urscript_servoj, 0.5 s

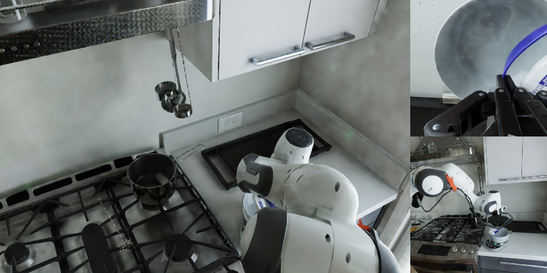R joints -39 34 25 -102 -7 147 -41, 698 -187 142, 27 6 -96, -43 90 -6, 5. Camera -50 46 1035, 76 -3 -64, -4 -100 0
servoj([-0.6811, 0.5879, 0.4330, -1.7749, -0.1190, 2.5701, -0.7092])
rq_move(239)

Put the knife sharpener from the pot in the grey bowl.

servoj([-0.6606, 0.7642, 0.4092, -1.6268, -0.1429, 2.5977, -0.7173])
rq_move(255)
